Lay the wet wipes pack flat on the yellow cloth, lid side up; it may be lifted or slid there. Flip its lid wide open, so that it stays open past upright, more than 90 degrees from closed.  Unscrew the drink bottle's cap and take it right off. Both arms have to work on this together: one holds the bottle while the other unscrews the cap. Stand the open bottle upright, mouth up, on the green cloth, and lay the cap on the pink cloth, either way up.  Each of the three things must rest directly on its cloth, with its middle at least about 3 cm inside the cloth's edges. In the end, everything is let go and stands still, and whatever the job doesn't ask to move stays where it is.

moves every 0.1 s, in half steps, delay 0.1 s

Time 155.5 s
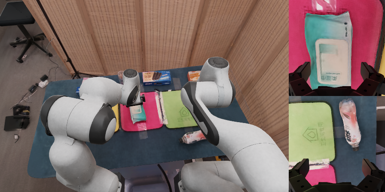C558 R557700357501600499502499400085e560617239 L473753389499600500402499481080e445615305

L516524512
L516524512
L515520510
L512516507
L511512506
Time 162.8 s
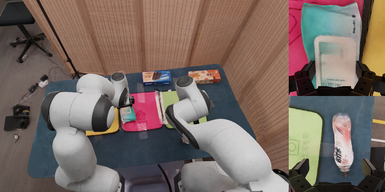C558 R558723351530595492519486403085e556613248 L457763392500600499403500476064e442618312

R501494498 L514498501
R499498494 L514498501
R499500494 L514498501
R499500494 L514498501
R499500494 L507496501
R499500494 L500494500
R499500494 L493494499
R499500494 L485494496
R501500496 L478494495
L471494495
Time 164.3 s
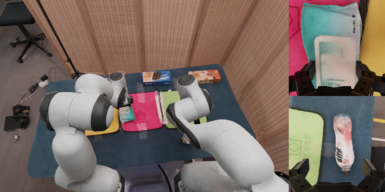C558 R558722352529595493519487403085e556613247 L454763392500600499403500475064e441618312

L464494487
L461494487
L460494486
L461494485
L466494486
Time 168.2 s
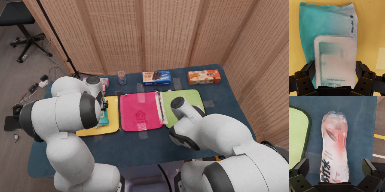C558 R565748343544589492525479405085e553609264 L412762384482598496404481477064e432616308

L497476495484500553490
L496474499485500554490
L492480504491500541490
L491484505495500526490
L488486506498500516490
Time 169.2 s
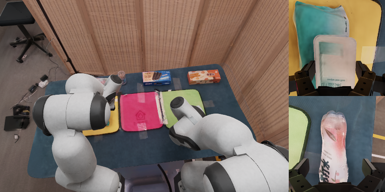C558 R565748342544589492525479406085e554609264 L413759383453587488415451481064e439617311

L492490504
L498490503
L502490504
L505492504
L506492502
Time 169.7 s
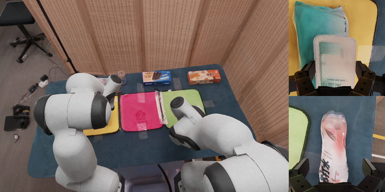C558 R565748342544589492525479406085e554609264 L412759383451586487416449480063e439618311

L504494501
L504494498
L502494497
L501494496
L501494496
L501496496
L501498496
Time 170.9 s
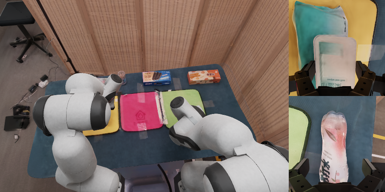C558 R565748343544589492525479405085e554609264 L412758383451586488416450480063e439617310

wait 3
L500504503
L499508502
L499506502500500500515
L499504502500500500515
L496502502500500500521
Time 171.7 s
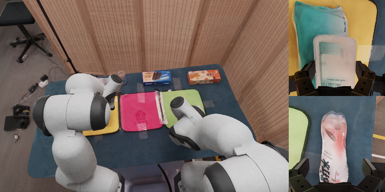C558 R565748342544589492525479405085e554609264 L412758383451586488416450480067e439617310

L493500502500500500515
L494506501504498485506
L494510501508498471500
L496516502512498456500
L497518500514498447500
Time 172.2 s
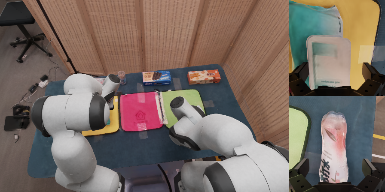C558 R565748342544589492525479405085e554609264 L412759383457589489413455479085e437617310

L498518499515500446500
L501520496515500446500
L510520497514500447500
L516516500515502448500
L523506506514502453500
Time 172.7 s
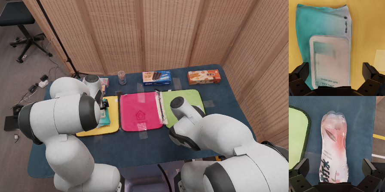C558 R565748342544589492525479405085e554609264 L412760383489599495404488475085e432615306

L527496508515502458500
L528484509514502466500
Re512500501 L527476508511502470500
Re512500501 L529470505507502478500
L532466505505500481500
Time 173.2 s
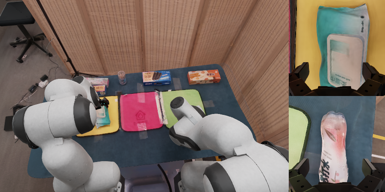C558 R565748342545589492525479406085e554609264 L418757385514599503404514475085e430614303

L538466507503500487500
R496502499 L542470508502500491500
R496502499 L550482511500500500500
L556492513498498506500
L566510514493496515500
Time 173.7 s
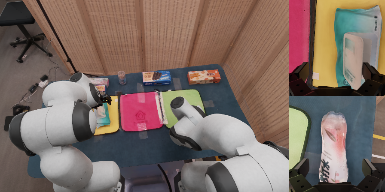C558 R565748342544589492525479406085e555609264 L425750387518598505405519477085e431612297

L570524514491496521500
R515528504 L572536519491496524500
R528554507 L570544524494496523500
R538578504 L553522529496496518500
R540596501 L539498531497496513500
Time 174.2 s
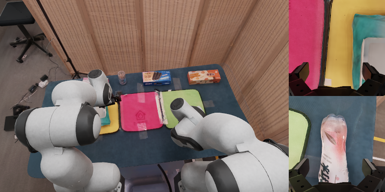C558 R568750343547588493525480405085e555609267 L438750387505600500403505477085e434612297

R532596498497502508500 L515464527499496507500
R524590499497504508500 L496438518499494504500
R517580501498504509500 L485424509
R505556509498504509500 L479412501
R499536514498502509500 L474410497
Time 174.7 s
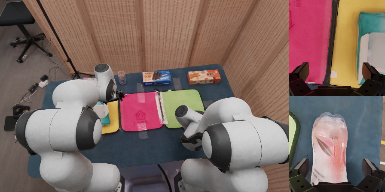C558 R575763340548588493525479406085e557609285 L441741390501600500403501477085e436611293

R494522518499502507500 L472414496
R492512519502500507500 L477440500
R492510517502500507500 L479452501
R494508513502500507500 L480464502
R497508510 L482470504
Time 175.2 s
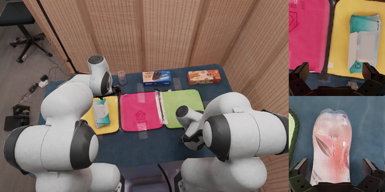C558 R575766341546588492525479406085e559610291 L438726389500600501403501474085e435609282

R498506506 L483474505
R498504503 L485478506
R496502502 L485482506
L487486507
L487488507
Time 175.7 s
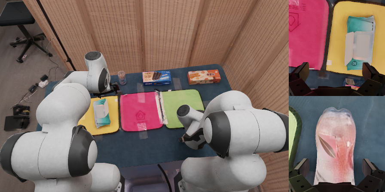C558 R575767342544589492525480405085e559610293 L436720388500600501403500474085e435608278

L487490507
L487490507
L488496509
L490500510
L490504510
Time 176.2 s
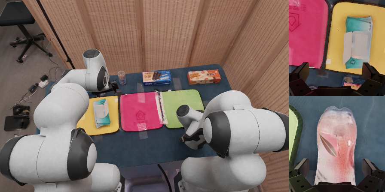C558 R574767342544589492525479405085e559610293 L436716388500600501404500474085e435608276

L491508511
L491508511
L491508511
L493508509
L495510509
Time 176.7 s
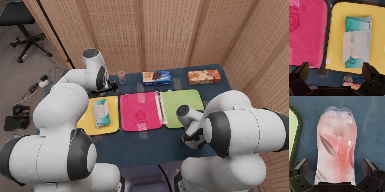C558 R574767342544589492525479405085e559610293 L435716388500600501403500474085e435608276

L498510509
L501508506
L502504504
hold
hold
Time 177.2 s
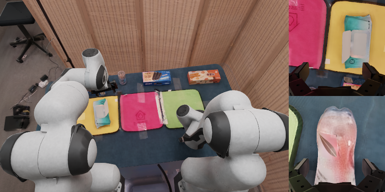C558 R574767342544589492525480405085e559610293 L434718389500600500403500475085e435608279

L501496498
L501496498
L502498497
L502498497
L502498497
L502498497
L502498497
L502498497
L502498497
hold
L501500496
L501502496
L501502496
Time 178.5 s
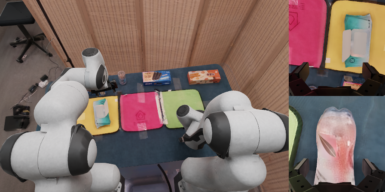C558 R575767342544589493525480405085e559610292 L434717389500600500403500475085e435608278

L501502496
hold
hold
hold
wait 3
R500500500500500500460
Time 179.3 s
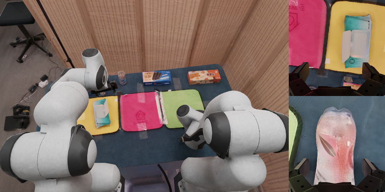C558 R575767342544589492525479405085e559610292 L434717389500600500403500475085e435608278

R500500500500500500460
R500500500500500500460
R500500500500500500460
R500502500500500500460
R498502499500500500460
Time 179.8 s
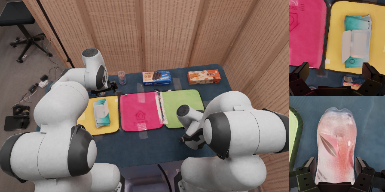C558 R575767342544589493525480405062e559610292 L434717389500600500403500475085e435608278

R498502499500500500460
R498502499500500500460
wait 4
R498474499496504512490
R496446499493508525490
R492422507493510538490
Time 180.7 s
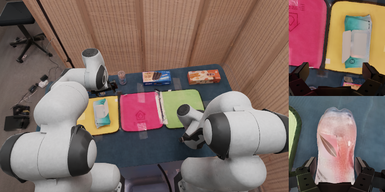C558 R574766342542590490524478405062e559610290 L434717389500600500403500475085e435608278

R492406517497508543490
R487402526500508546490
R478406528500508548490
R474418530500506546490 L531496499
R474430533498506542490 L560490499
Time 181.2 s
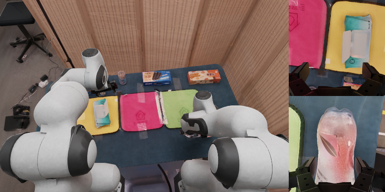C558 R572753344514597482521479404062e559608272 L435717389501600500403501475085e435608278

R477440533497506539490 L583484494
R477448535496506538490 L596480494499500502494
R477454538497506536490 L599476494499498502494
R476458540497506536490 L595476496
R475464544497508536490 L592474499
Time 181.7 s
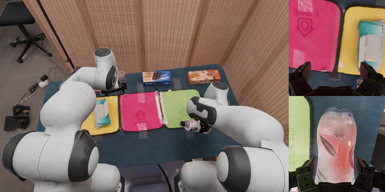C558 R567743348490598481521483404062e562609267 L450715387500600500403500477078e437608277

R473470547497508536490 L592476499
R476476550496508535490 L590476499
R476486553496506535490 L592476499500496500494
R477492555496506535490 L594478500499496502494
R478496557497506536490 L593480502
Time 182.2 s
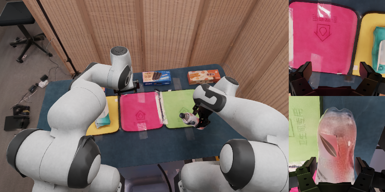C558 R561737354467592481519487403062e565609271 L468711386500600501403501477074e439608276

R477498558497508536490 L594480503
R479500560497508536490 L596482507
R479502560498506534490 L595484509
R479504560498506534490 L598486508496496499494
R479508560498506534490 L599486510496496499494
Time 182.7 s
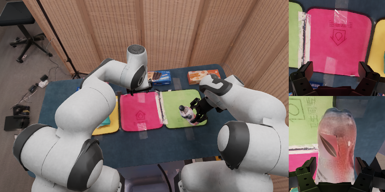C558 R555736362445582483516490402062e566609282 L485707384500600501403500477071e441609277

R480510558500506533490 L599486510
R481512559501506534490 L601486511
R481514559501508534490 L601486511
R483514558501508534490 L598486511
R485520557502508532490 L598486511499498502494
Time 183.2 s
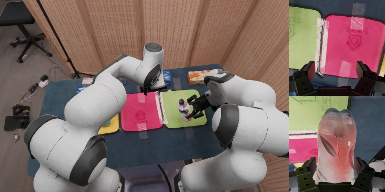C558 R549736369428568487512494401062e566611295 L503704382501600501403501476066e443609282

R487524556502506532490 L598486514498498503494
R489528555502506532490 L596486514
R492542552502506532490 L596488517
R492556552502506530490 L598490518
R493564548503506528490 L592492519
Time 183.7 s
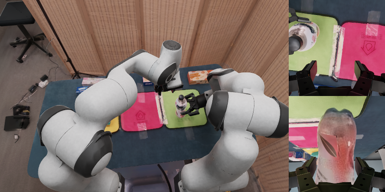C558 R544739376415552492507498400062e565616309 L521700381502600500403502477060e447611289

R497560539502504520490 L589504519499496504495
R502550530503502512490 L582514519499496504495
R504536524502500507490 L572522521
R507520521 L551520522
R506512518 L540524521
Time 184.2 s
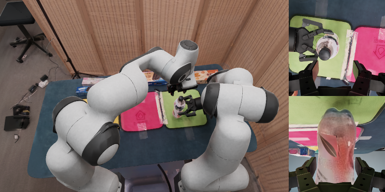C558 R542748380410543495505499400062e566623322 L537701380502600499403502477055e452614297

R508510516 L531524522
R507510513 L527522521
R507512513 L525520520
R509512512 L524520519
R509512512 L522518520
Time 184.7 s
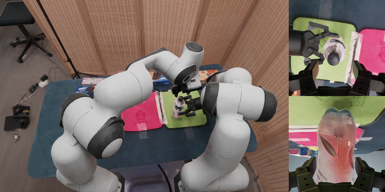C558 R542749381410543495505499400062e566624323 L542704380502600498403501476055e454616301

R509512512 L522518520
R507512513 L522518520505498504500
R507512513 L520516520506498502500
R507510513 L517512521504498501500
R507510513 L513510523
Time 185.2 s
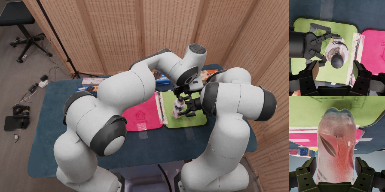C558 R542750381410543495505499400062e566624324 L544706379501600497403500477055e456617303

R507508513 L511508524504496501500
R507508513 L509506525504496501500
R507506511 L510506523504496501500
R505506507 L510506520
R503504502 L509506515
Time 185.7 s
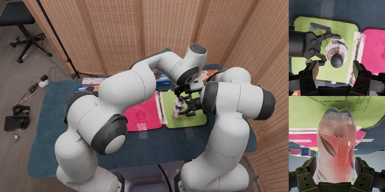C558 R543751382410543495505500400062e567625325 L544707381500600498403500476055e456617304

L507504508
hold
R498496499
L496496499
L496498499
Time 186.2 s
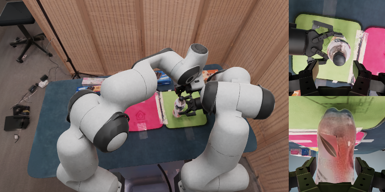C558 R543751382409542495505500400062e567626326 L546708383500600499403500475055e457618306

L494498498
L494498498
L494498498
L494498498
L494498498
L495498496
L495498496
L495498496
L495500496
L497502495
L497502495
R498502496 L498502496
R498502496
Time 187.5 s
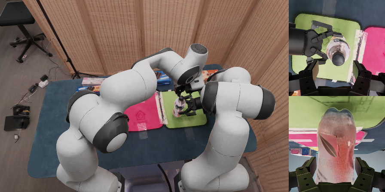C558 R543751382409542495505500400062e567626326 L545707382500600499403500475055e457618305

hold
hold
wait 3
L498520503
L492538504
L493540505
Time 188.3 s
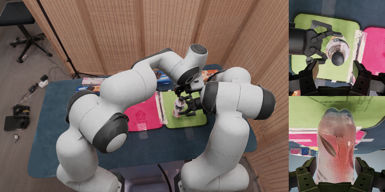C558 R543751382409542495505500400062e567626325 L545708382500600499403500475055e457618305

L495546503
L499544504
L502542507
L504538508
L504534508
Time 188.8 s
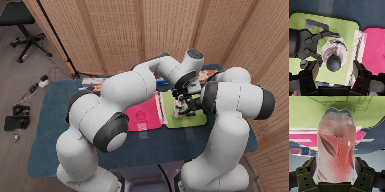C558 R543751382409542495505500400062e567626325 L543715382500600499403500474055e457618306

L505530509
L505528509
L508522509
L508518509
L508514509
